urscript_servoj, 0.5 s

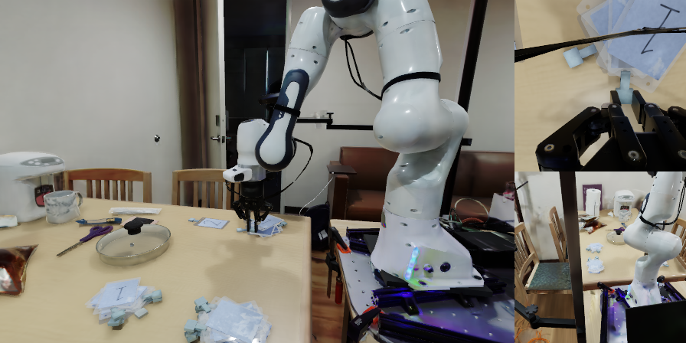R joints -47 19 19 -148 -24 164 -89, 396 -168 42, -1 -1 -100, -100 9 1, 20. Camera 257 609 417, 16 -96 -23, -99 -16 1
servoj([-0.8145, 0.3329, 0.3393, -2.5792, -0.4188, 2.8631, -1.5470])
rq_move(196)

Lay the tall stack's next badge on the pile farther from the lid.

servoj([-0.7761, 0.3731, 0.3060, -2.5426, -0.4330, 2.8746, -1.5106])
rq_move(255)
